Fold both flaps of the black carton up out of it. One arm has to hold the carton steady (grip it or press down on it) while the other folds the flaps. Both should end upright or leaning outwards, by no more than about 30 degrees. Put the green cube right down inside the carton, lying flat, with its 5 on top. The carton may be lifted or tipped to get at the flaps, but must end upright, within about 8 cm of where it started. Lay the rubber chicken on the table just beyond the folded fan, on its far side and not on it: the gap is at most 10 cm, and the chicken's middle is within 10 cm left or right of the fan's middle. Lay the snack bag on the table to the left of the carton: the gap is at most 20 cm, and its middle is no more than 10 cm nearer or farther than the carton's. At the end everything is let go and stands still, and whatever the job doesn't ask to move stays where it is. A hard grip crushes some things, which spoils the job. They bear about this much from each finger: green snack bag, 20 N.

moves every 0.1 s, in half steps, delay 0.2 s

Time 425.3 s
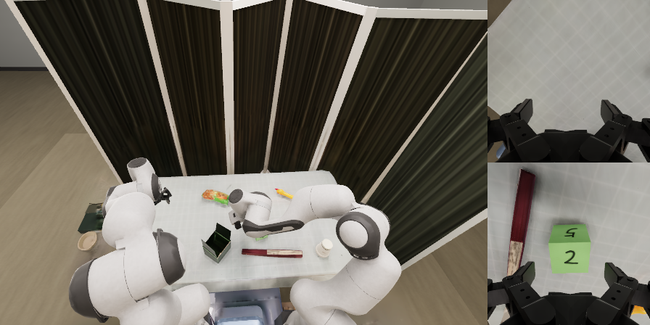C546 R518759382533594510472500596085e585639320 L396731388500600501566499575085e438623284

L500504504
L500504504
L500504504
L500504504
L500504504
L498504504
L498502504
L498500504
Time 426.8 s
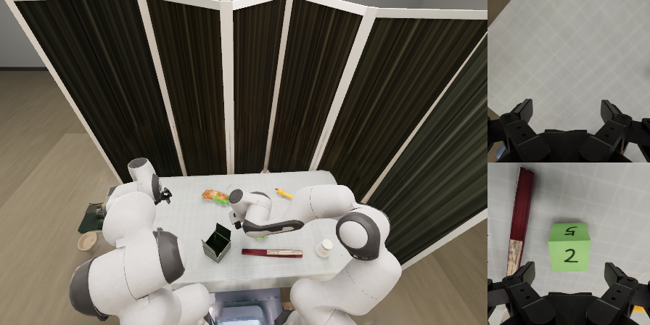C546 R519759381534594510472500596085e585639320 L396732388500600501566499575085e437623285

R510564507
R505562509
R496550509
R494552508
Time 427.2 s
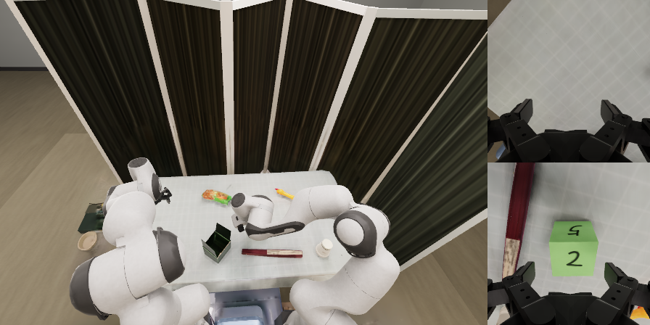C546 R523765382535593511469501595085e585640322 L396732388500600501566499575085e437623285

R493552506499498506500
R493554506499498506500
R489548504498498505500
R488546501498500505500
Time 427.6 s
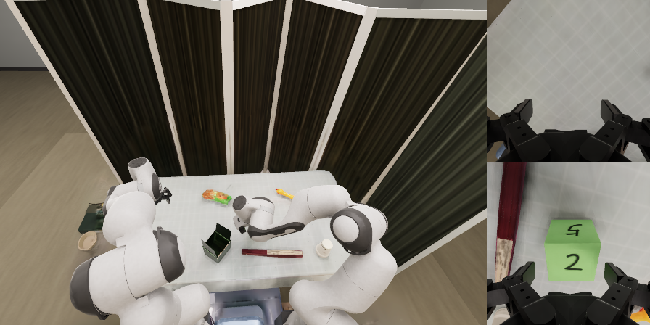C546 R525770383535593512469500595085e584641324 L396732389500600501566499575085e437623286

R486542502498500505500
R487540505498500505500
R489540506
R488542508
